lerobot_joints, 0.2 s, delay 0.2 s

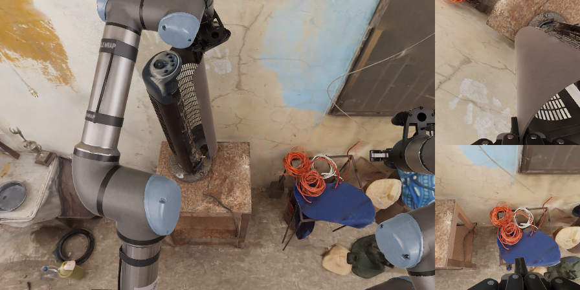R joints -71 -53 -112 -78 81 16, 371 -419 523, 48 -1 -88, 0 -100 1, 1. L joints -105 -127 -20 -108 97 -227, 697 63 591, 27 5 -96, -52 85 -11, 5. Camera -15 -14 1212, 52 3 -85, 2 -100 -2
{"right_j1.pos": -70.7, "right_j2.pos": -52.7, "right_j3.pos": -112.3, "right_j4.pos": -78.0, "right_j5.pos": 80.6, "right_j6.pos": 16.3, "right_grip.pos": 1, "left_j1.pos": -105.2, "left_j2.pos": -127.3, "left_j3.pos": -19.9, "left_j4.pos": -108.0, "left_j5.pos": 97.0, "left_j6.pos": -227.4, "left_grip.pos": 6}

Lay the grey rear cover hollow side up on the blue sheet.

{"right_j1.pos": -70.7, "right_j2.pos": -52.7, "right_j3.pos": -112.3, "right_j4.pos": -78.0, "right_j5.pos": 80.6, "right_j6.pos": 16.3, "right_grip.pos": 1, "left_j1.pos": -108.0, "left_j2.pos": -125.3, "left_j3.pos": -21.0, "left_j4.pos": -107.8, "left_j5.pos": 96.1, "left_j6.pos": -216.4, "left_grip.pos": 0}
